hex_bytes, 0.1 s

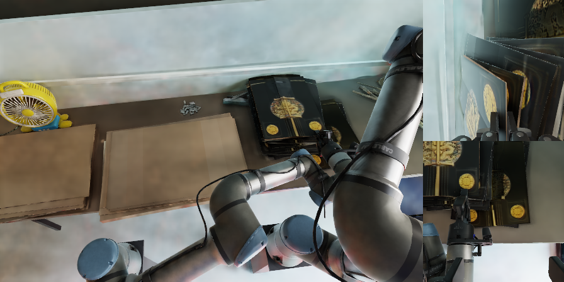R 567 593 491, -2 98 17, 99 0 11, 87. L 438 912 602, -11 38 92, 4 93 -37, 11. Camera 1024, -2 85 53, 100 2 0

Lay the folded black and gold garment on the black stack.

80080080080080080001180484981C7CC807803FFA
